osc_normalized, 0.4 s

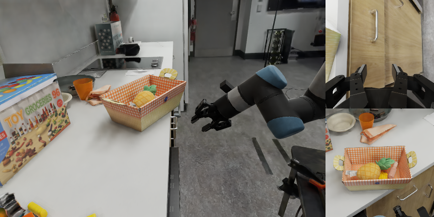R 520 -188 159, 71 -6 -70, -69 -27 -67, 47. Camera 379 456 557, 36 -81 -45, -92 -39 -4

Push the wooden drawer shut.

[0.001, -0.001, -0.001, 0.004, -0.002, -0.003, -1.00]
